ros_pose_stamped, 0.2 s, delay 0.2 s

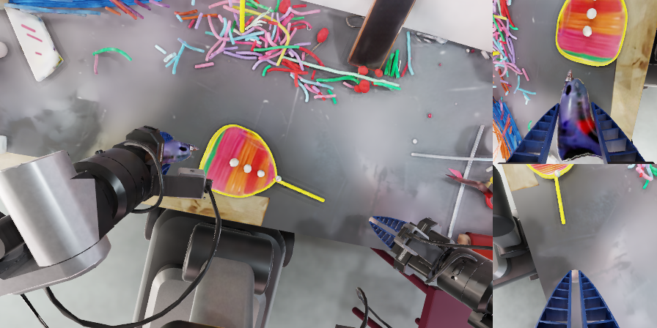R 197 -319 69, 19 46 -87, 93 -38 0, 10. L 260 169 131, 25 -16 -96, -97 -6 -24, 51. Camera 297 63 699, -5 -9 -99, 21 -97 8
right_pose: {position: {x: 0.1966, y: -0.3186, z: 0.0694}, orientation: {x: -0.802, y: -0.538, z: -0.215, w: 0.143}}
right_gripper: {position: 0.0100}
left_pose: {position: {x: 0.2598, y: 0.1690, z: 0.1314}, orientation: {x: -0.715, y: 0.683, z: -0.146, w: 0.027}}
left_gripper: {position: 0.0506}

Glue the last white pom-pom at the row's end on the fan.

right_pose: {position: {x: 0.2012, y: -0.2942, z: 0.0707}, orientation: {x: -0.793, y: -0.542, z: -0.228, w: 0.160}}
right_gripper: {position: 0.0057}
left_pose: {position: {x: 0.2598, y: 0.1690, z: 0.1315}, orientation: {x: -0.714, y: 0.684, z: -0.146, w: 0.028}}
left_gripper: {position: 0.0088}
